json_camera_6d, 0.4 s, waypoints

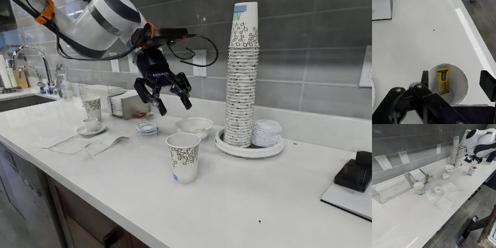R -24 -38 536, 46 84 -29, -80 24 -56, 70. Camera 341, -5 -94 -34
{"arm": {"position": [-0.024, -0.038, 0.536], "rotation": [0.400, -0.486, -0.777, -0.795, 0.237, -0.558], "gripper": 0.070}}

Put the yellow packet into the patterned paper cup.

{"done": true}
